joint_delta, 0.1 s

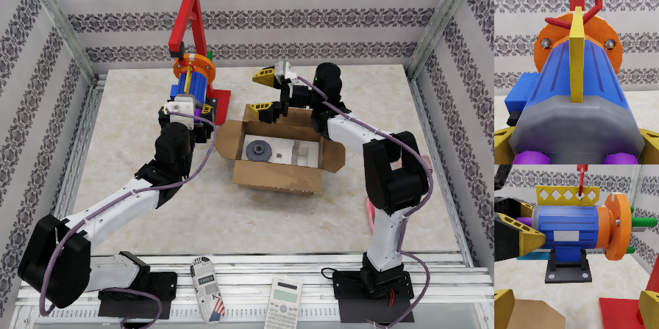R joints 18 113 76 39 -65 0, 426 -5 271, 12 99 1, 99 -12 5, 85. L joints -29 73 42 23 -29 -4, 385 160 265, 99 -4 -12, -4 -100 -1, 72. Camera -169 3 956, 49 2 -87, 0 -100 -2

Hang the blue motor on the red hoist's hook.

R500500500500500500501 L490513490533445483460
